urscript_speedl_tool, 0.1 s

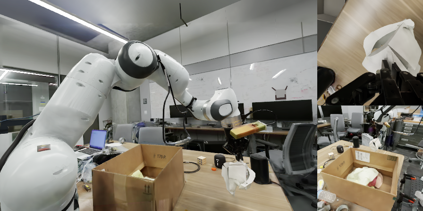R 375 262 638, 22 97 11, -96 24 -14, 7. Camera 538, 0 -3 100, 100 6 0

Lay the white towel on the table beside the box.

speedl(in_tool([0.037, -0.026, 0.135, 0.02, 0.01, 0.10]), a=5)
rq_move(255)
